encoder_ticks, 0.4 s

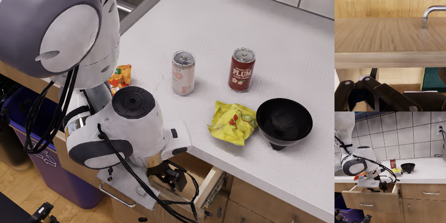R joints -19 27 16 -151 36 191 -46, 432 -66 108, 20 0 -98, -5 100 -1, 87. Camera 17 -383 953, 54 38 -75, 57 -82 0
1828,2359,2232,331,2452,4216,1524,87

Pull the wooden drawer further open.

1961,2250,2097,184,2464,4120,1539,87
